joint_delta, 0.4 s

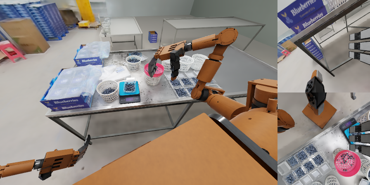R joints 146 -64 -65 -100 61 115 -27, 435 -403 302, -49 -21 -85, -86 30 42, 112, tips -129 -32 146, -221 -159 112, -199 -191 109, -171 -217 97. L joints -86 -76 -117 91 -59 -115 0, 451 383 -80, 91 30 -27, 31 -95 0, 121, tips -131 38 143, -216 178 107, -192 209 104, -161 232 94. Torso joints 627. Base. Head -26 49. Camera 81 -24 676, 60 -29 -75, -43 -90 0

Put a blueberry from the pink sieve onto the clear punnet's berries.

R500500500500500500500499t500500500i500500500m500500500r500500500 Lt500500500i500500500m500500500r501499501 B520501512 E500499
